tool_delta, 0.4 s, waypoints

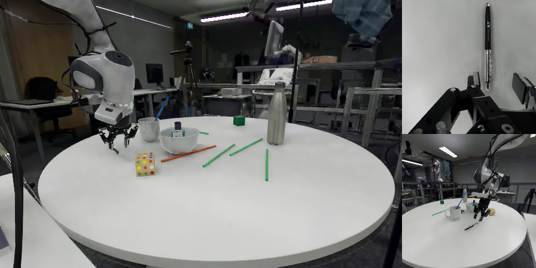R -313 253 754, -27 88 39, 81 -1 59, 47. Camera 289, 0 27 96, 100 2 0

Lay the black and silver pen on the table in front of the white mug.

R524495421501499501541
